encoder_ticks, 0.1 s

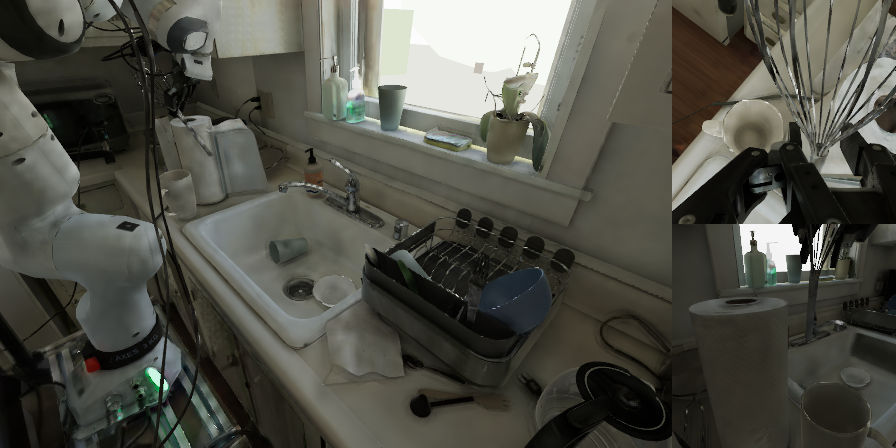R joints 40 -12 -1 -118 36 114 81, 342 439 345, -20 54 -82, 82 55 15, 31. Camera 4 -594 577, 58 61 -54, 73 -69 -1
2502,1912,2040,708,2459,3343,2969,31

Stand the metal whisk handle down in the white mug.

2559,1882,2053,651,2535,3405,3102,0
